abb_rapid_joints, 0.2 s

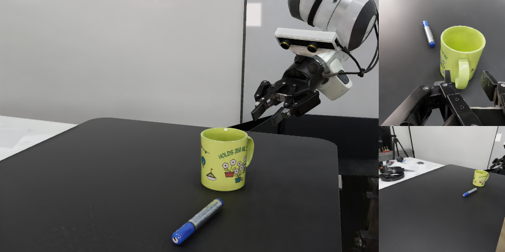R joints -56 57 -16 -81 54 81 26, 374 -425 111, 43 79 -45, 88 -47 3, 45. Camera 264 328 316, 32 -90 -29, -94 -34 0
MoveAbsJ [-56.2,56.6,-16.0,-81.0,54.0,81.0,25.6], vmax, fine, tool0;
g_MoveTo 45.1;

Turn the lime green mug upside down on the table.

MoveAbsJ [-57.5,61.9,-15.0,-75.8,54.9,80.0,28.0], vmax, fine, tool0;
g_MoveTo 45.3;
